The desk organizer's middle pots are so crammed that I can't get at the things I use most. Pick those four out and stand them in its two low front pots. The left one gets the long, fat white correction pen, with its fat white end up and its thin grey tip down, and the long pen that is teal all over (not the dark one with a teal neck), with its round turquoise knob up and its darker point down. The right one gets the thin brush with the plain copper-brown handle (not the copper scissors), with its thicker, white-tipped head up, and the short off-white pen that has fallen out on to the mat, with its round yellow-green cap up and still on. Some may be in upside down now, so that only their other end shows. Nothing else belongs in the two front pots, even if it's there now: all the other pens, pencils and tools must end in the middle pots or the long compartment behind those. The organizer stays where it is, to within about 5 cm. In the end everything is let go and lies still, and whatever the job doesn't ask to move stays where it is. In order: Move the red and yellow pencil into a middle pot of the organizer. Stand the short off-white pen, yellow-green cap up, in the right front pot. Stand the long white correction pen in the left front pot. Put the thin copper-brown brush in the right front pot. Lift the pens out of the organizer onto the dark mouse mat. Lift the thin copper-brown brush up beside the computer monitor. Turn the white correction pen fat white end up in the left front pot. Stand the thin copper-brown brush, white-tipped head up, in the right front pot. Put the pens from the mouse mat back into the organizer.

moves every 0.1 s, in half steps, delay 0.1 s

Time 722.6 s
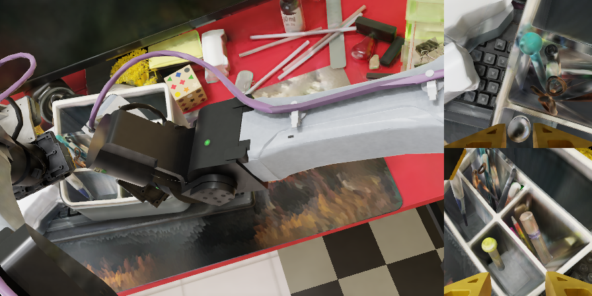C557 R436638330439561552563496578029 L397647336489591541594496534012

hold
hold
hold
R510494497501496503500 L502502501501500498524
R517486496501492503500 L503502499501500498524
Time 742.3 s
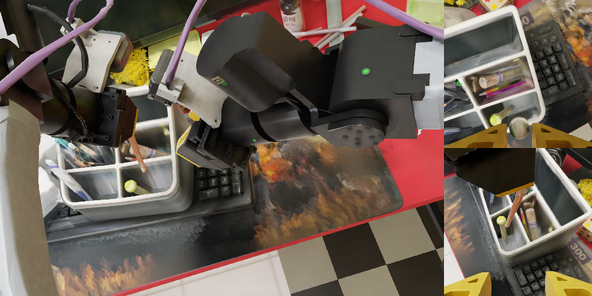C557 R458619325420552529533497594029 L436623336509590543595505470011

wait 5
L500508500
L500512500
L502522501
L502526505
L502536505
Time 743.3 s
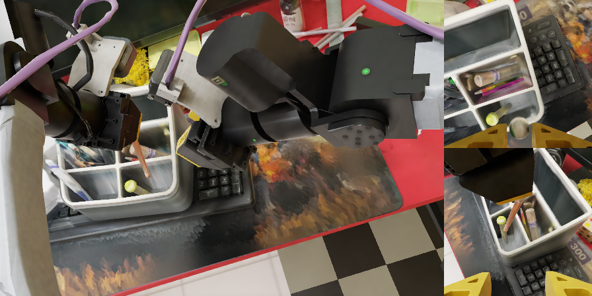C557 R458619325420552529533497594029 L436627336510591539595502470011

L502540507506500500490
L500544504508500501490
L500542504512500502490
L502518507514500503490
L501514509516500504490
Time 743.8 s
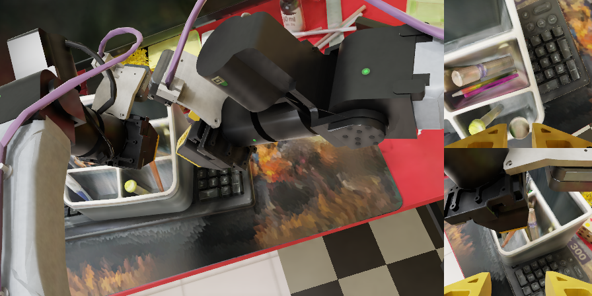C557 R458619325420552529533497594029 L437641335511593535595500470011

L499512508516500504490
L499514504512500502490
L499512504512500502490
L497504507512500502490
L499504504512500502490
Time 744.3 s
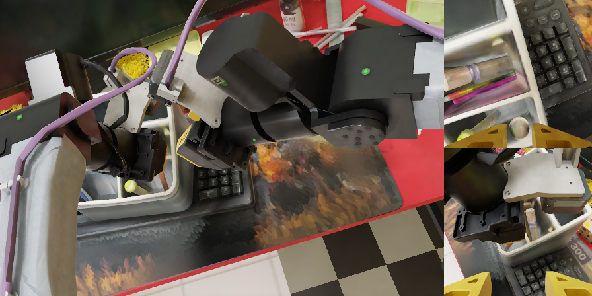C557 R458619325420552529533497594029 L437647335511592537595501469011

L499500504510500502490
L499498504510500502490
L500498504510500502490
L500498504510500502490
L499494502510500502490
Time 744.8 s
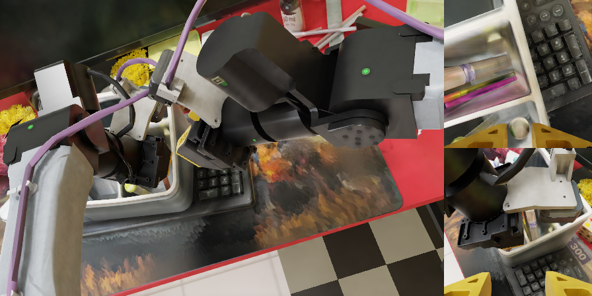C557 R458619325420552529533497594029 L437650335511592538595501469011

L499492504510500502490
L499492504507500503490
L499492504507500503490
L499492504506500502490
L499492502506500502490
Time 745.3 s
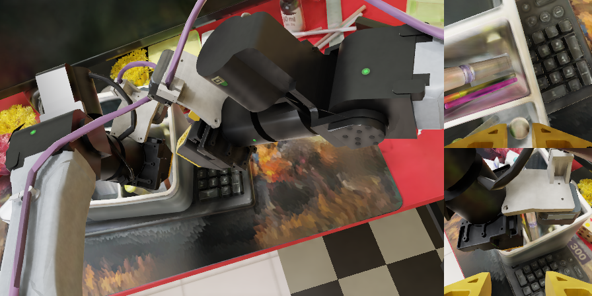C557 R458619325420552529533497594029 L437650335511591539595502470011

L499492502506500502490
L499492502
L499494502
L497494501
L498496499
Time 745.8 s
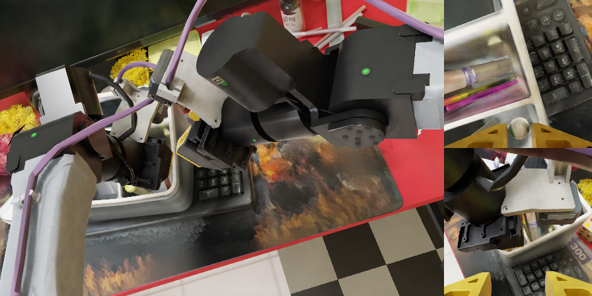C557 R458619325420552529533497594029 L437650335510591541595503469011

hold
hold
hold
hold
L498500499500500500524
L500500500500500500524
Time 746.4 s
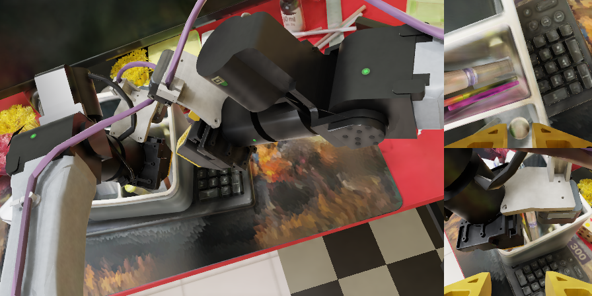C557 R458619325420552529533497594029 L437649335510590542595504469015

L500500500500500500519
hold
hold
hold
hold
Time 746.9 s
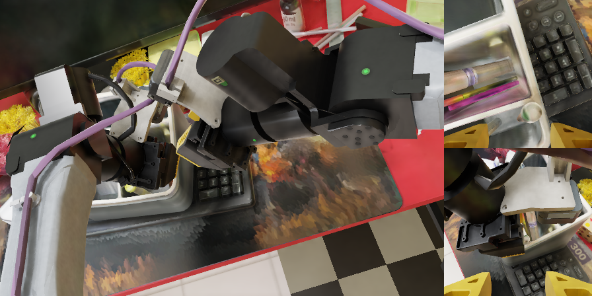C557 R458619325420552529533497594029 L437649335510590542595504469034

hold
L500494500
L500488500
L500470500
L501452498
L494432498500494500500
L490424494498490499500
L480438490494480498500
L473452487491472496500
L458478492490460494500
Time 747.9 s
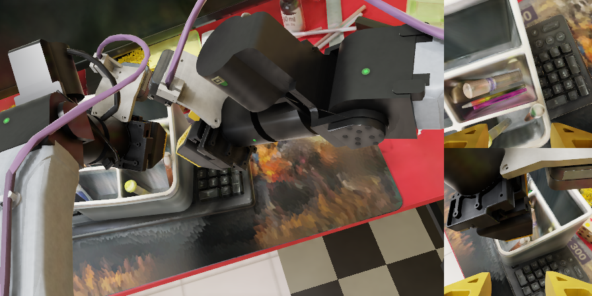C557 R458619325420552529533497594029 L436636337507588547597506475034

L447494499490450494500
L441508508490444494500
L439508515491442495500
L436504522495440496500
L432498527501440498500
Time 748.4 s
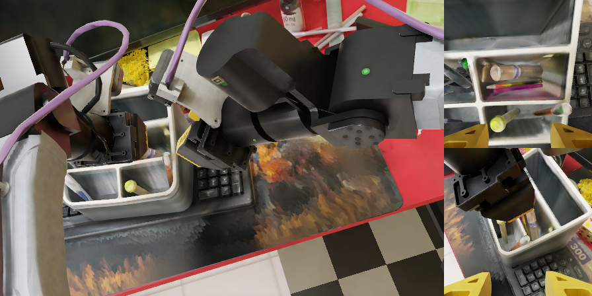C557 R458619325420552529533497594029 L427637338496591542600502504034

L430494533504440500500
L426492536506438502500
L426490538506438502500
L424492537506438502500
L424494535506438502500
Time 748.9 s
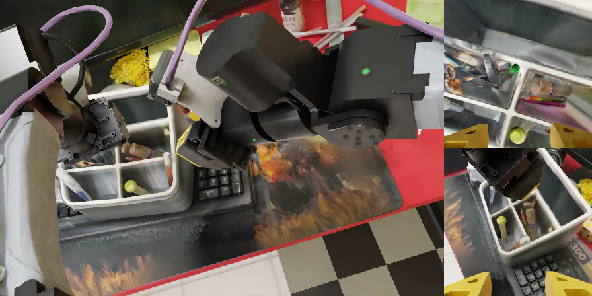C557 R458619325420552529533497594029 L417639342483591538593502538034

L422494535506438502500
L423494533506438502500
L423494533505438504500
L439494524505454504500
L445496520503458503500
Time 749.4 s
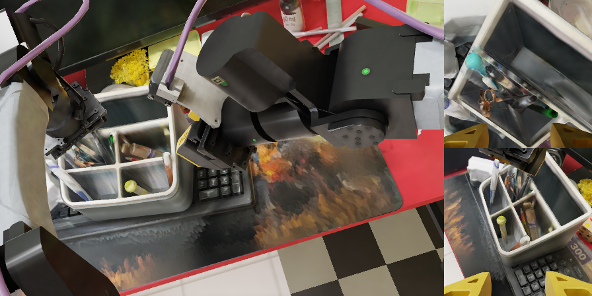C557 R458619325420552529533497594029 L407639347472591531575501566034

L449496517503460503500
L448496519501462503500
L457500511499470504500
L461500507499472504488
L464502503497474503488
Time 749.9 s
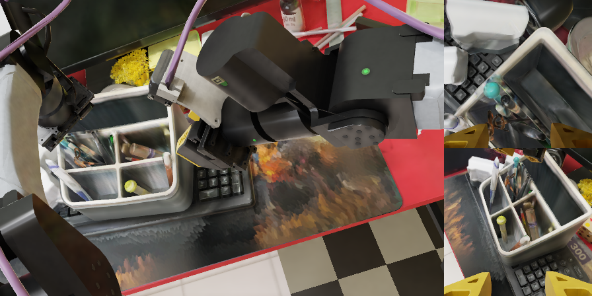C557 R458619325420552529533497594029 L402639350467590528563499578029

L464502505497474503493
L464504503495476502500
L466504500494478500500
L468504499494480500500
L474506496493484502500
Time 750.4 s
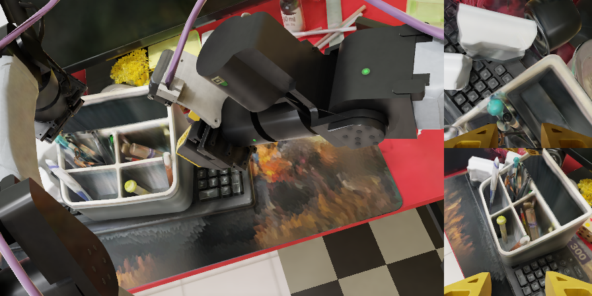C557 R458619325420552529533497594029 L398638352464589526554497584022

L480508490491488501500
L483508489489490500500
L485508490489492500500
L485508490489494500500
L485508490489494500500
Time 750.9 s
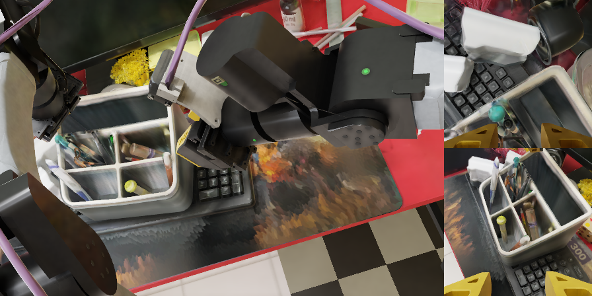C557 R458619325420552529533497594029 L397639352463589525552498586022

L486506491491494501500
L492504493493496502500
L498502495
hold
hold
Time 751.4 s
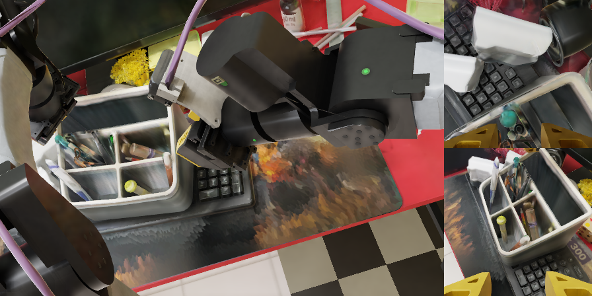C557 R458619325420552529533497594029 L395639351462590520549502587022

hold
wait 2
L497502501497498497500
L494504498494496493500
L491508495488494491500
L490514488485494490500
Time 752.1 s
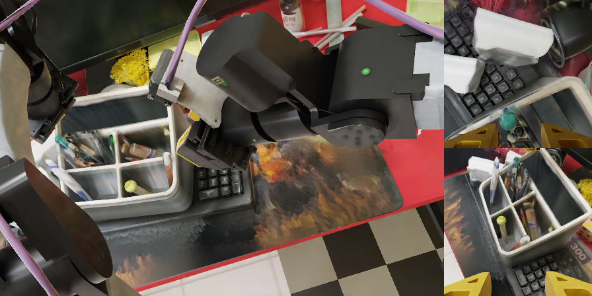C557 R458619325420552529533497594029 L394639352462591518548503588022

L494518487486496491500
L501520487490496492500
L505522487494498493500
L505520491
L505524493
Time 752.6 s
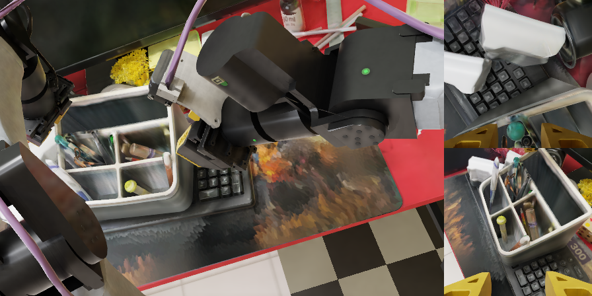C557 R458619325420552529533497594029 L392641351464592513546506589022

L504530491
L504534489
L503534493
L503530499
L501526503
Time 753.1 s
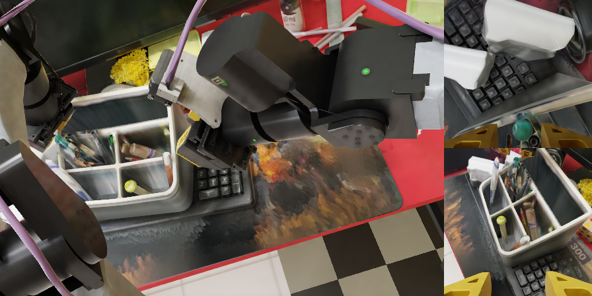C557 R458619325420552529533497594029 L393644349465593510546508589022

L501526503
L501524503
L500520504
L500518504
L500516504
